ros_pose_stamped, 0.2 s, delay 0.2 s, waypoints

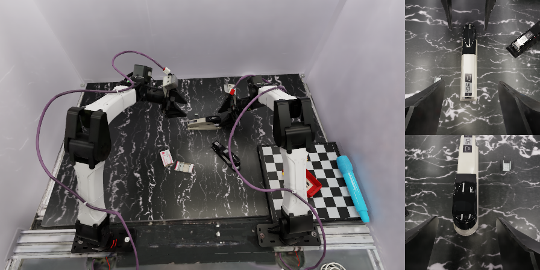R 464 -112 60, 0 93 -37, 100 0 -1, 66. L 459 36 141, 0 -95 -32, -100 -1 3, 62. Camera -129 -37 835, 55 0 -84, -3 -100 -2
right_pose: {position: {x: 0.4644, y: -0.1125, z: 0.0602}, orientation: {x: -0.588, y: -0.585, z: -0.394, w: 0.397}}
right_gripper: {position: 0.0658}
left_pose: {position: {x: 0.4585, y: 0.0356, z: 0.1409}, orientation: {x: 0.584, y: -0.567, z: 0.406, w: 0.416}}
left_gripper: {position: 0.0618}

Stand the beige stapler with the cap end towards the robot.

right_pose: {position: {x: 0.4626, y: -0.1024, z: 0.0302}, orientation: {x: -0.590, y: -0.585, z: -0.383, w: 0.402}}
right_gripper: {position: 0.0661}
left_pose: {position: {x: 0.4582, y: 0.0356, z: 0.1405}, orientation: {x: 0.585, y: -0.566, z: 0.409, w: 0.412}}
left_gripper: {position: 0.0622}
